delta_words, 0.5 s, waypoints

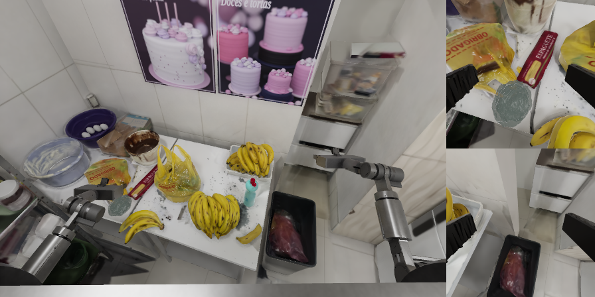R 499 801 657, -1 66 75, 100 1 1, 96. L -532 892 552, -1 71 70, 100 3 -2, 96. Base. Camera 1096, 0 75 66, 100 0 0

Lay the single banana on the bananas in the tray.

B520496500
